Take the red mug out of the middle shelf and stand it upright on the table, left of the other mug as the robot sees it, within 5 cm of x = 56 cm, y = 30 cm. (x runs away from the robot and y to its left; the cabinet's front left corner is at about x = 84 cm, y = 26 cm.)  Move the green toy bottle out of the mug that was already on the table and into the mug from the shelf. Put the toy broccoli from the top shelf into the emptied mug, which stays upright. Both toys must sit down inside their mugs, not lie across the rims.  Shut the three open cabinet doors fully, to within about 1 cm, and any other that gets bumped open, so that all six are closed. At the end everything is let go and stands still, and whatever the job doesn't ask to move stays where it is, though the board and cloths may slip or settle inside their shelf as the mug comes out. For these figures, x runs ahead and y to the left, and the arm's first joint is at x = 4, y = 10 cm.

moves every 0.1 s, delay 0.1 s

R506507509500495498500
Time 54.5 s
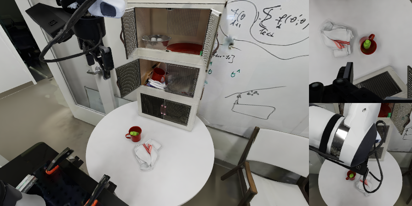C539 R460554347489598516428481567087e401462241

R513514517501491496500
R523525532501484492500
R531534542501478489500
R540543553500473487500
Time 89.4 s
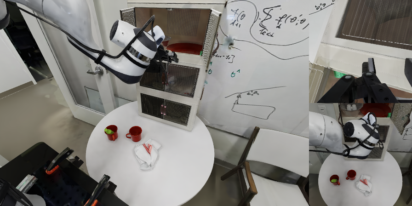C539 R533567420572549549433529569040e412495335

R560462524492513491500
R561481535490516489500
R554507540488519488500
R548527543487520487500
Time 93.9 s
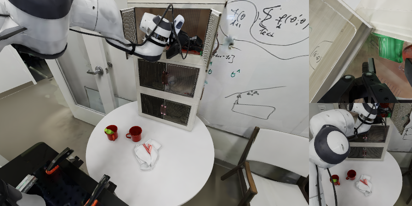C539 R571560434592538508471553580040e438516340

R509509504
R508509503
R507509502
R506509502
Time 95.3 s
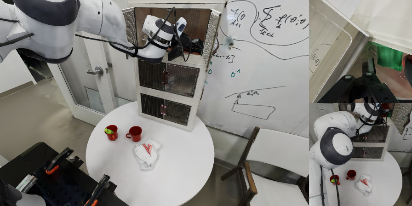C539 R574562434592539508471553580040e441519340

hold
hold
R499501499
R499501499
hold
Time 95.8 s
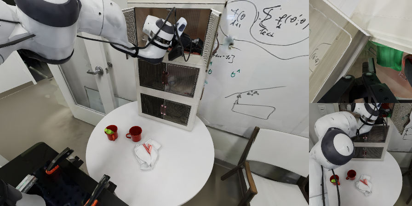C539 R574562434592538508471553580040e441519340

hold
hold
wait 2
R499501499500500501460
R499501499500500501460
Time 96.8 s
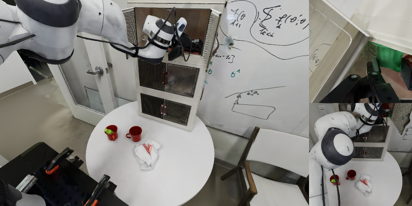C539 R574562434592539508471553579030e441519340

hold
hold
hold
hold
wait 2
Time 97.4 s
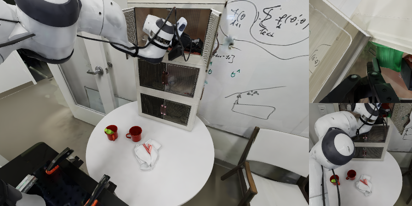C539 R574562434592539508470553579030e441519340

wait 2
R499496501499497498490
R499491502499494497490
R499486504499490495490
R498481505499488494490
R497476506499487492490
R497472506499487491490
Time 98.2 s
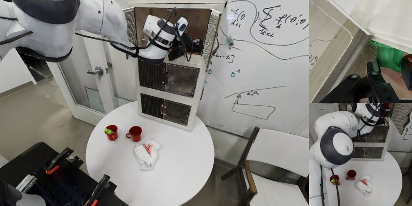C539 R573562435591538516464554576030e440517340

R496470506499487491490
R496470506500487492490
R492466507500484491490
R489462509501482490490
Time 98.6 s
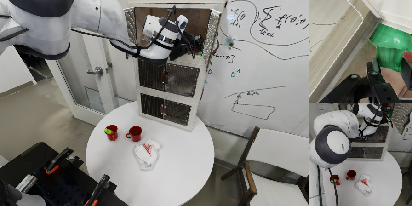C539 R573557437591534525459557571030e439515340

R479459508501478490490
R470458508501476490490
R456465499500478495490
R446474491499482499490
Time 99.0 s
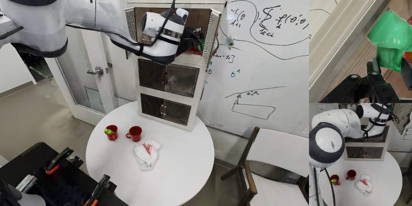C539 R567546438585526546449560561030e434511340

R437490478498489506490
R432499467498494511490
R427512457499499516490
R425521450500502520490
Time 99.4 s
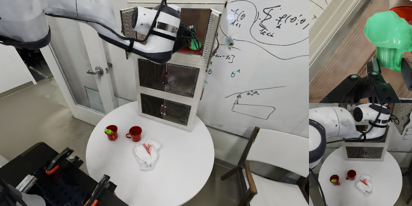C539 R551547432579533552440558555030e422503339

R427534449501505523490e456441464
R430543450502506524490e465447464
R436549455503507523490
R439553460504508523490
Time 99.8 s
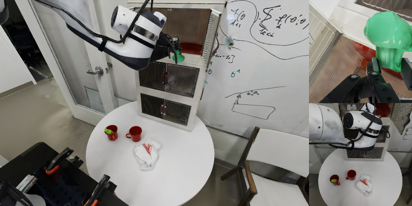C539 R533560421573548548432547557030e410493333

R444554466505509521490
R449554471506511519490
R454554477506512517490
R458555482507512515490e485506502
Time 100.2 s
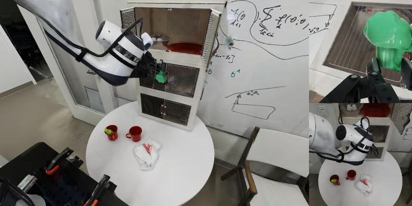C539 R511586409563565542428529563030e404489330

R462556487507513514490
R466557490507513512490
R471559494506513509490
R476561498507514508490
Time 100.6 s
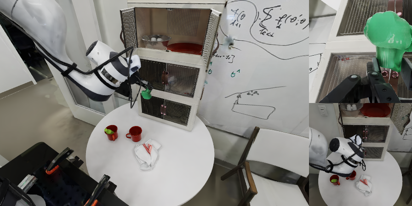C539 R494609403556574537432516572030e399493332

R481565502508514506490
R484568505508514505490
R488570508509514504490
R491572513510514503490
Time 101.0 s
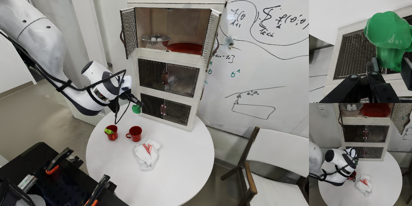C539 R482633399553579530441509581030e394505337

R495573517511513502490
R497574519511513501490
R501567521511512500490
R504560522510510500490
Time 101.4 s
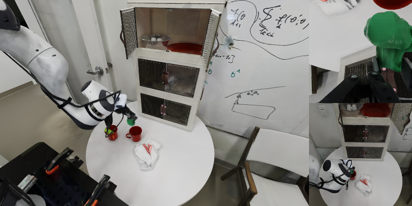C539 R473657397552581526452503588030e389523342

R508545523509508499490
R511532523508507498490
R515515522507505498490
R517503522506503497490
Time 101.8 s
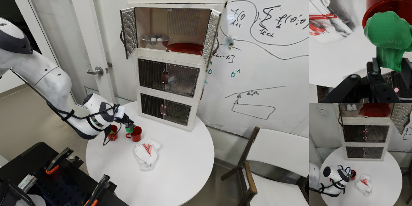C539 R471671397553581525458499591030e387536343

R517495520506502497490
R517492519506502497490
R517491518505502498490
R517491518505502498490e505506502
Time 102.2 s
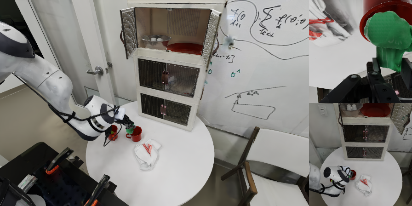C539 R471672399553581526458498591030e387539343

R516493515504501498490
R512496510503501498490
R508499505
R503501501
